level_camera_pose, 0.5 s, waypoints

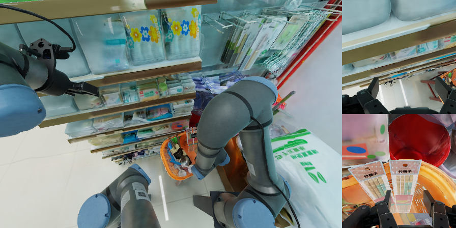R 212 851 381, 1 87 48, 100 -5 8, 54. L -332 331 319, 1 88 48, 100 1 -4, 87. Camera 1602, 0 83 56, 100 1 0
R553713345501587548600495508054 L417583330501588548600501496087

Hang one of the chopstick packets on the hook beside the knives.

R553722350502588548599494508054 L417583330501588548600501496088
